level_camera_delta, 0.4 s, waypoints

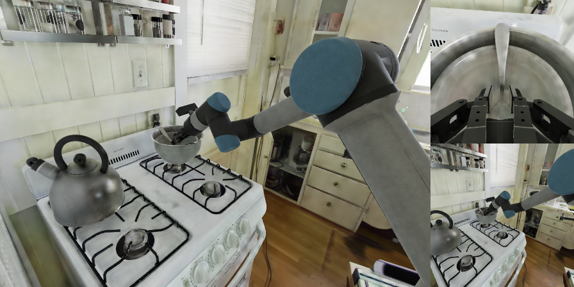R -142 381 807, -59 71 40, 57 1 82, 24. Camera 519, 2 43 90, 100 -5 0

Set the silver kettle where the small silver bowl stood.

R490400460501499499501
